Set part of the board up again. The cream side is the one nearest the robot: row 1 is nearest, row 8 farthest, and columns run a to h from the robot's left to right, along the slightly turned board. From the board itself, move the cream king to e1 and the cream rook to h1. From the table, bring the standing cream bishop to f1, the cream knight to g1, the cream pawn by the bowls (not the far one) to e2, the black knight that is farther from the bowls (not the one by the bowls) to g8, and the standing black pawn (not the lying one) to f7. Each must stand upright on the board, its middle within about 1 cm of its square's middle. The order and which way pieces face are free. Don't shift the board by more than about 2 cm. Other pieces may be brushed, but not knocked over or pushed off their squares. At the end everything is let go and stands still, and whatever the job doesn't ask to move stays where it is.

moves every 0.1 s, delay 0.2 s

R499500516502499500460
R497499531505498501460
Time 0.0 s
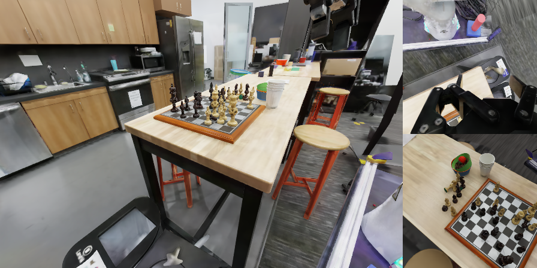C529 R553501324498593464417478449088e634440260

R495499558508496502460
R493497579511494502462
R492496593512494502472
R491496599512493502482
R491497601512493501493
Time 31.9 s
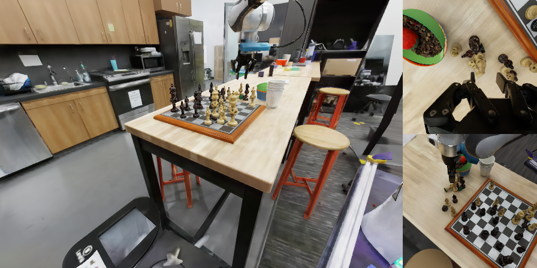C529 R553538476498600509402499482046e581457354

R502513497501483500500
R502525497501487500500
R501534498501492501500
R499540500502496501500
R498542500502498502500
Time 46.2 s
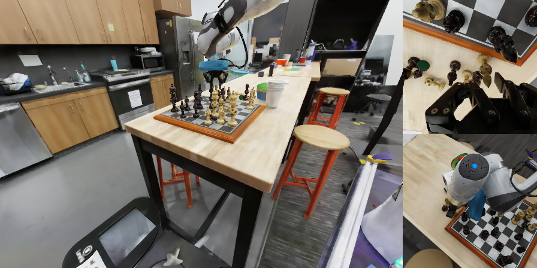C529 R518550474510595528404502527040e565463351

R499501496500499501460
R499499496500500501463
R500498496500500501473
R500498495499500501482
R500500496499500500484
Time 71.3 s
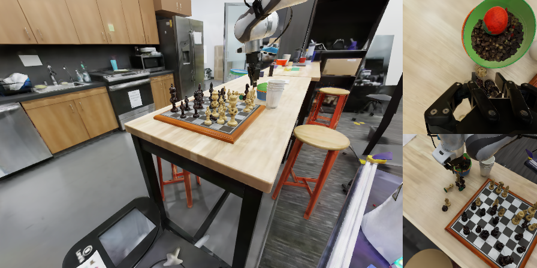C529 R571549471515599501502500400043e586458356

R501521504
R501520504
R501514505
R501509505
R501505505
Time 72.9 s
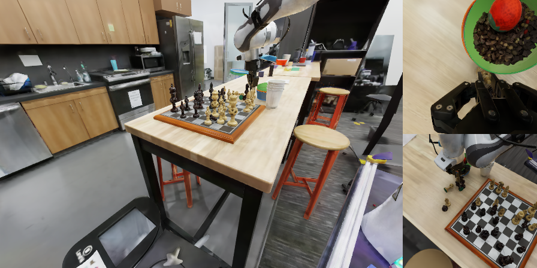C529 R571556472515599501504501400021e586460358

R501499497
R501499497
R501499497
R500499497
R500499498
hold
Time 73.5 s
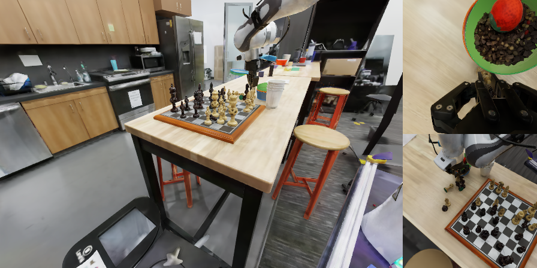C529 R571556472515599501504500400021e586461358

hold
hold
R498494500
R497488501
R495482501
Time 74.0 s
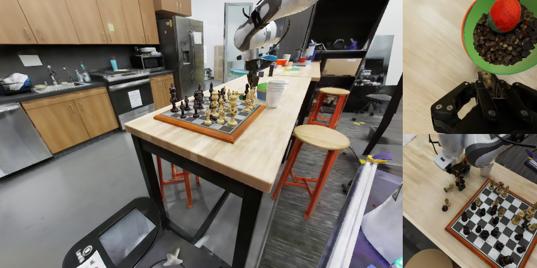C529 R571556472516599500504500400021e586461358

R494479501
R494477500
R494476499
R494475498
R494474496
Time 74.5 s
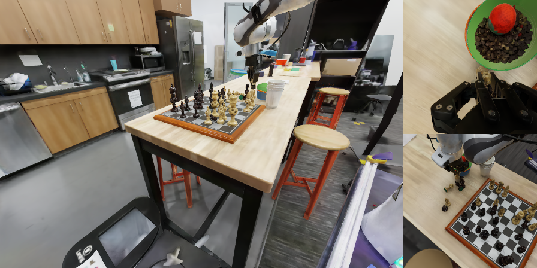C529 R571550473516599500503500400021e586461358

R495473495
R495473495
R495473494
R495474494
R494473492
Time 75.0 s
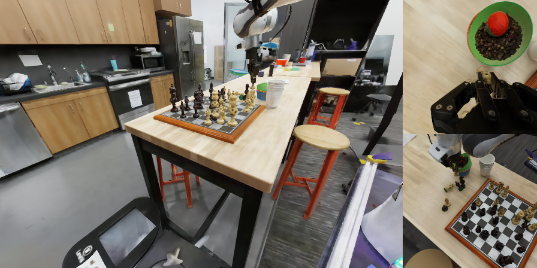C529 R570542474516599500503500400021e586460357

R493472490
R489467483
R485462476
R475462459500499501490
R467465443
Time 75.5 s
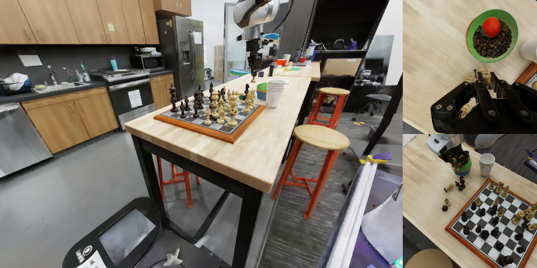C529 R569532472516599500503500400021e586456355

R460476424500499501490
R458484411
R458491405
R460494404502500499490
R463496406503500499490
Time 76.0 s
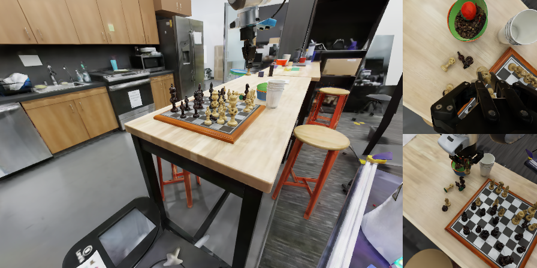C529 R555521454515599499506498400021e585445342

R465497408504500499490
R467504412505500499490
R469512415505499500490
R477535431505500500490
R485554446505500500490
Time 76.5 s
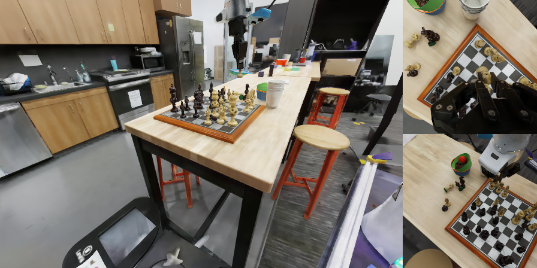C529 R537519423515599497508496400021e586433323

R495565466505501500490
R502568481504501500490
R505559491504502500490
R503551496504502500490
R502539499504501500490
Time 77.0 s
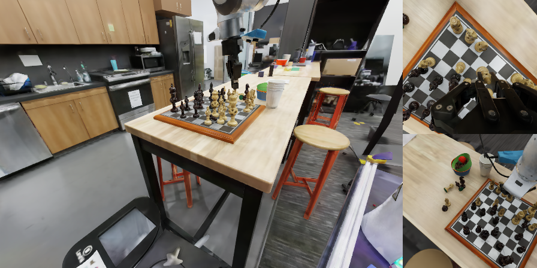C529 R531536407516599498509496401021e587431316

R502531500504501500490
R502519500504501500490
R502511500505501500490
R502506500505501501490
R501504500504501501490
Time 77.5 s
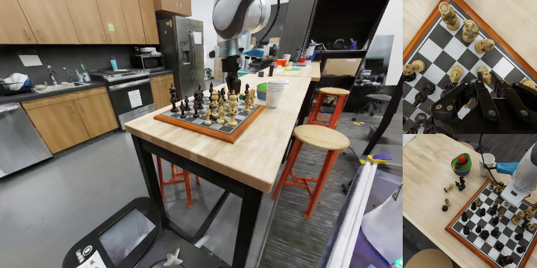C529 R532549406516599498509496401021e585432320

R502504499504501501490
R502504499504501500490
R503503498503501500490
R502501497
R501498497
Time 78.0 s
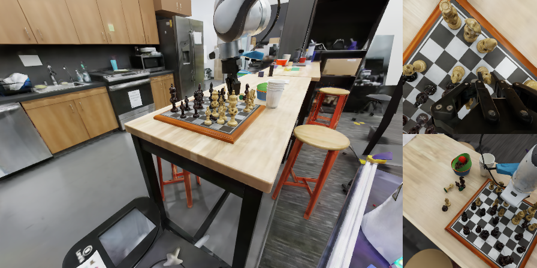C529 R532550407516599500509498400021e585432320

R501497498
R500497499
R500498499
hold
hold
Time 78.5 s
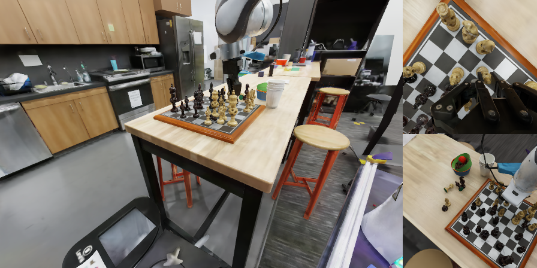C529 R532550406515599501508500400021e585432319

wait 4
R499502502
R499504502
R499504502500500500514
R498504502500500500514
R498504502500500500514
R498504502500500500507
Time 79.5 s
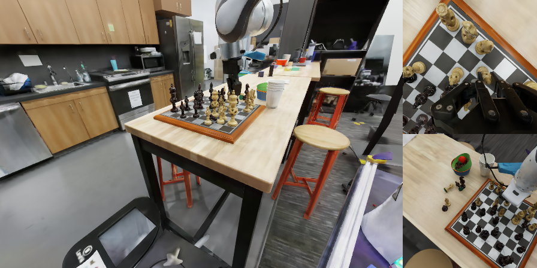C529 R532550406516599501508500400027e585432319

R498504503
R498504503
R498504503
R499503502
R499502502
R499500502
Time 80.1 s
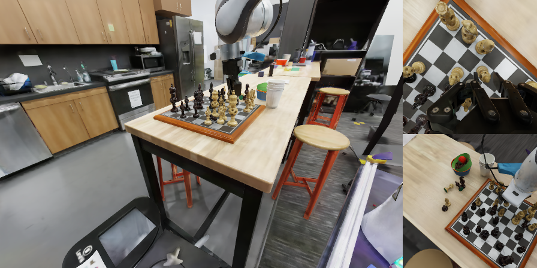C529 R532551406516599501508500400035e585432319

R499499502
R499488502
R499477502
R499455498
R501436493
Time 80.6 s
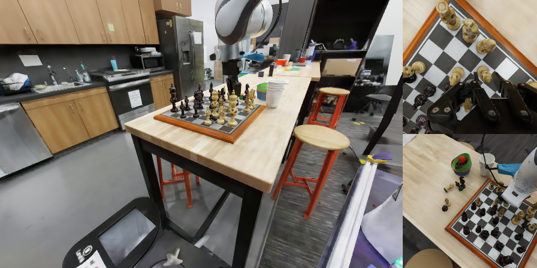C529 R532550407515599502508500400035e585432319

R499426476498500501500
R496424461498500503500
R491440439497499507513
R488456423496499509513
R489476416496499510511
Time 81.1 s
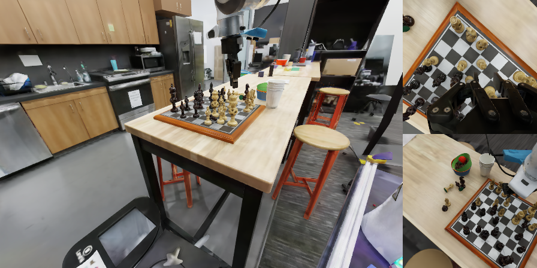C529 R529530406514599504507503400036e589429311

R492489416496499509500
R497501432496500508500
R500508448497500507500
R502509468498501506500
R503507480499501504500
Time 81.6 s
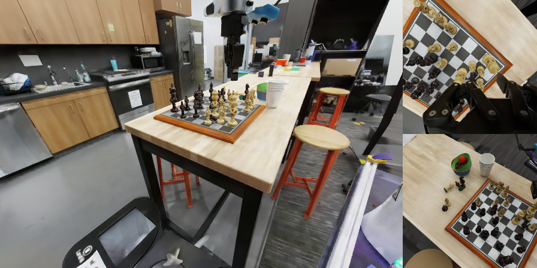C529 R523522382504600501509501400048e598426296

R502503486499501503500
R500500489499501503500
R500499489499500503500
R500499489
R501499491
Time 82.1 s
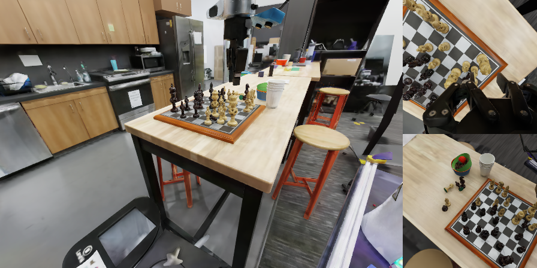C529 R524524378502600500508500400048e601426292

R501499494
R501499497
hold
R501500502
R501501503
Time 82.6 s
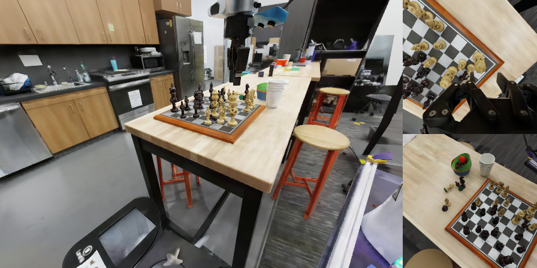C529 R524524375500600500508500400048e602426290

R500501503
R499501502
hold
R498501501
hold
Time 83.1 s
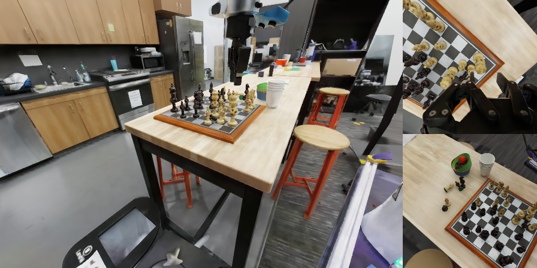C529 R524524376500600500509500400048e602426289

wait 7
R499498501
hold
hold
hold
hold
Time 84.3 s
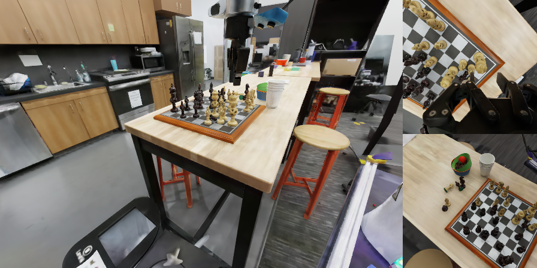C529 R524524376499600500509500400048e601426290

hold
R502507499
R503513499
R503524499
R503533499
R503538499
R503538498
R503531498
